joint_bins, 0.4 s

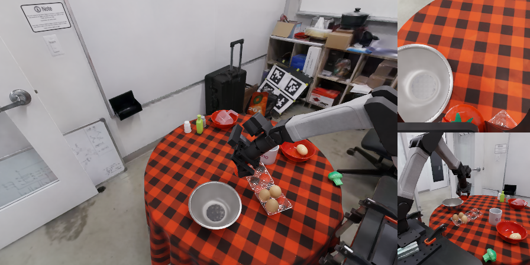R joints 3 124 83 -16 -14 -19, 485 52 152, 51 27 -81, 44 -90 -2, 57. Camera 218 494 747, 59 -51 -63, -68 -73 -5

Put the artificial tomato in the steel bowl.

154 139 140 131 144 152 53
